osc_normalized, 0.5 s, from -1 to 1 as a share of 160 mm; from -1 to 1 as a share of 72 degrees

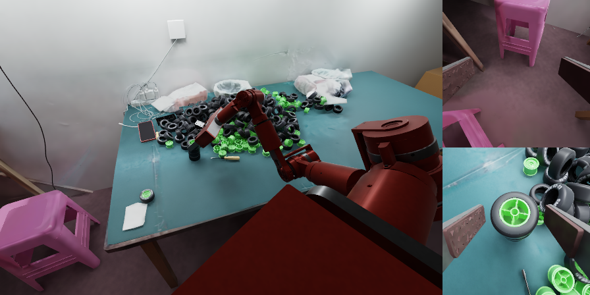R 623 -360 90, 56 32 -77, 50 -87 0, 65. L 548 409 -123, 76 2 -65, 2 -100 0, 94. Base. Head -42 42. Camera 96 -39 611, 55 -50 -67, -67 -74 0

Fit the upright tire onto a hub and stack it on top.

[-0.107, -0.031, 0.107, -0.003, 0.004, 0.006, -0.37, 0.000, 0.000, 0.000, 0.000, 0.000, 0.000, -1.00, 0.000, 0.000, 0.000, 0.000, 0.000]
